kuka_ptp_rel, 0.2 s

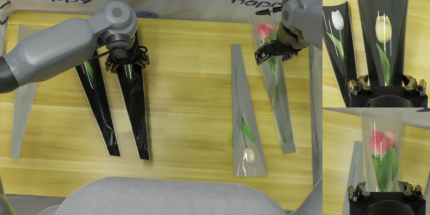R joints 49 57 -132 78 139 -40 4, 515 -337 92, 1 -1 -100, 20 -98 1, 75. L joints -5 -61 57 -82 -156 24 -80, 470 85 85, -1 1 -100, 21 -98 -1, 78. Camera 107 -29 1122, 24 1 -97, 5 -100 0

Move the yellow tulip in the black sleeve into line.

R: GRIP(72.9)
L: PTP_REL {A1 -0.92, A2 0.79, A3 1.71, A4 -1.64, A5 2.49, A6 10.15, A7 2.01}
L: GRIP(75.9)
